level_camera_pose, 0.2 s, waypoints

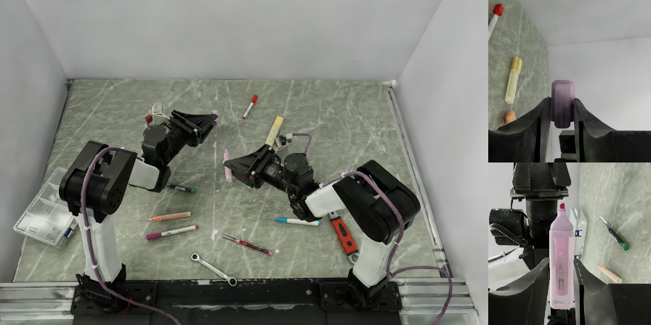R -11 820 493, -81 11 57, 15 99 1, 23. L -71 801 632, 54 0 84, 9 -99 -7, 23. Camera 950, 2 85 52, 100 -3 0
R497705373419511557515599501023 L482700408554500584509401493023

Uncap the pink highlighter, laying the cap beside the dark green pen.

R503710373423531555540591505000 L481707404560514579535407490000
